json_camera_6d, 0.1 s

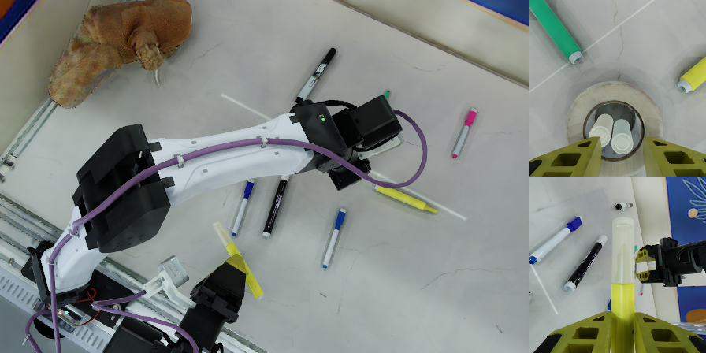R -47 135 635, 41 -75 52, 36 -39 -85, 14. L 156 -27 739, 37 9 92, 43 87 -26, 26. Camera 758, 0 -28 -96
{"right": {"position": [-0.047, 0.135, 0.635], "rotation": [-0.836, -0.538, -0.110, 0.361, -0.387, -0.848], "gripper": 0.014}, "left": {"position": [0.156, -0.027, 0.739], "rotation": [0.823, -0.493, -0.282, 0.429, 0.865, -0.259], "gripper": 0.026}}

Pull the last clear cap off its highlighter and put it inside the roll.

{"right": {"position": [-0.047, 0.134, 0.636], "rotation": [-0.833, -0.542, -0.109, 0.361, -0.385, -0.849], "gripper": 0.000}, "left": {"position": [0.125, -0.023, 0.678], "rotation": [0.727, -0.639, -0.252, 0.456, 0.724, -0.517], "gripper": 0.025}}
